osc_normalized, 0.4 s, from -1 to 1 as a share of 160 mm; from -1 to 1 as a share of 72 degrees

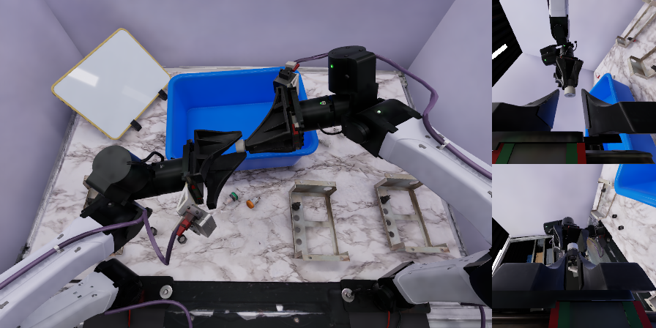R 238 15 306, -10 98 -20, 4 -19 -98, 20. L 223 48 300, 16 -98 12, -22 -15 -96, 50. Camera -24 32 715, 47 0 -89, 1 -100 1

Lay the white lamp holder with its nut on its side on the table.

[0.000, 0.000, 0.000, 0.000, 0.000, 0.000, 1.00, -0.001, -0.001, -0.006, 0.002, 0.005, 0.000, 0.63]
